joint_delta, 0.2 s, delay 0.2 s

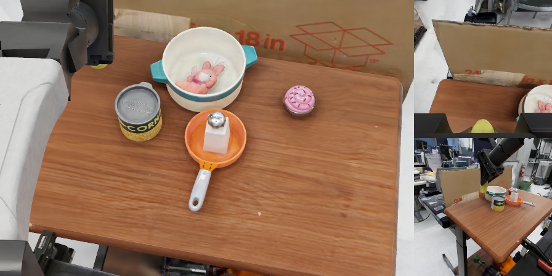R joints 13 133 123 -33 0 0, 585 138 131, 72 17 -67, 22 -97 -1, 26. Camera 158 -144 798, 44 12 -89, 27 -96 0

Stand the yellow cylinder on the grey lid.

R458323342462496497493
